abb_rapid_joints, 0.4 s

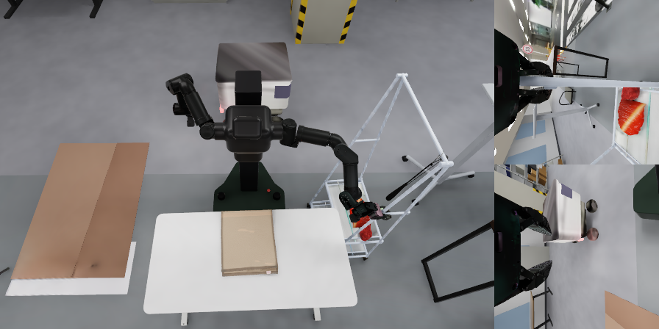R joints 130 -25 -23 -129 -32 45 3, -499 -399 211, -73 0 -69, 0 -100 0, 67. L joints 71 109 30 -74 -29 34 -65, 356 818 203, -12 84 -52, -99 -13 2, 16. Camera 1062 13 1807, -55 -1 -84, 0 100 -1
T_ROB_R: MoveAbsJ [129.8,-25.3,-23.3,-128.7,-32.0,45.4,2.6], vmax, fine, tool0;
T_ROB_R: g_MoveTo 67.3;
T_ROB_L: MoveAbsJ [70.8,109.3,30.4,-73.9,-29.2,34.4,-64.9], vmax, fine, tool0;
T_ROB_L: g_MoveTo 16.4;

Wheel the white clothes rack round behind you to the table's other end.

T_ROB_R: g_MoveTo 65.8;
T_ROB_L: MoveAbsJ [68.4,105.8,28.9,-75.0,-31.5,33.4,-65.0], vmax, fine, tool0;
T_ROB_L: g_MoveTo 0.0;
